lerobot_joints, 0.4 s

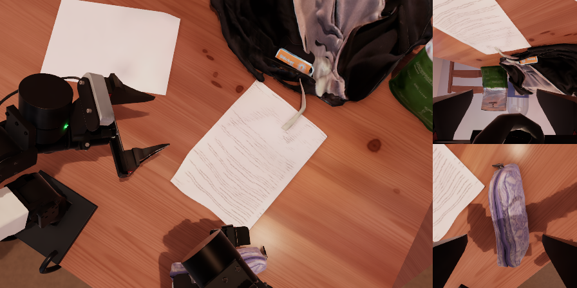R joints 69 84 67 -67 1 -59, 90 -61 136, 3 8 -100, -80 -60 -7, 88. L joints -12 41 32 -25 24 10, 236 181 185, 64 -57 -52, 64 76 -5, 88. Camera 144 7 752, 20 11 -97, 52 -85 1
{"right_j1.pos": 69.4, "right_j2.pos": 84.1, "right_j3.pos": 66.8, "right_j4.pos": -67.5, "right_j5.pos": 1.1, "right_j6.pos": -59.2, "right_grip.pos": 100, "left_j1.pos": -11.9, "left_j2.pos": 41.3, "left_j3.pos": 31.6, "left_j4.pos": -24.7, "left_j5.pos": 24.2, "left_j6.pos": 9.8, "left_grip.pos": 100}

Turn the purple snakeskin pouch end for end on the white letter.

{"right_j1.pos": 71.9, "right_j2.pos": 89.9, "right_j3.pos": 71.7, "right_j4.pos": -71.7, "right_j5.pos": 1.2, "right_j6.pos": -62.6, "right_grip.pos": 100, "left_j1.pos": -11.9, "left_j2.pos": 41.3, "left_j3.pos": 31.6, "left_j4.pos": -24.7, "left_j5.pos": 24.2, "left_j6.pos": 9.8, "left_grip.pos": 100}
